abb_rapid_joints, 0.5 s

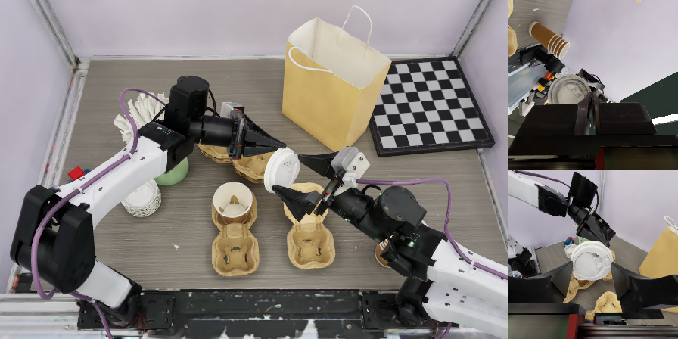R joints 52 44 24 28 -1 0, 197 -42 274, 59 80 13, 80 -59 0, 77. L joints -29 86 62 -3 57 -103, 250 -19 288, 1 -97 -24, 59 -19 78, 2. Camera -176 23 951, 49 0 -87, 0 -100 -1
T_ROB_R: MoveAbsJ [52.2,44.4,23.9,28.0,-0.9,-0.2], vmax, fine, tool0;
T_ROB_R: g_MoveTo 76.8;
T_ROB_L: MoveAbsJ [-29.2,85.8,62.0,-2.5,57.2,-103.3], vmax, fine, tool0;
T_ROB_L: g_MoveTo 2.3;

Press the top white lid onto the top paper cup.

T_ROB_R: MoveAbsJ [52.4,44.3,24.0,28.0,-0.7,-0.2], vmax, fine, tool0;
T_ROB_R: g_MoveTo 75.4;
T_ROB_L: MoveAbsJ [-27.7,86.3,62.2,-3.5,58.6,-101.8], vmax, fine, tool0;
T_ROB_L: g_MoveTo 26.2;
